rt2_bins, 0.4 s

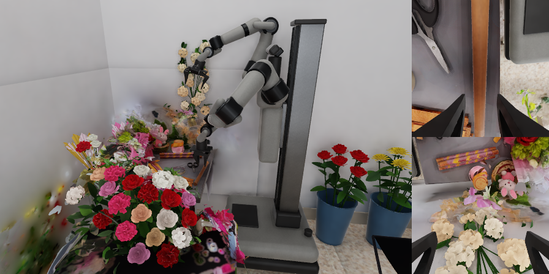R 395 -148 428, 29 0 -96, 96 0 29, 89. L 315 89 60, -1 0 -100, -99 10 1, 32. Camera 131 1233 631, 13 -93 -34, -99 -14 0

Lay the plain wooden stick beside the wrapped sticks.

0 128 128 128 128 128 128 2 129 125 124 128 128 127 166
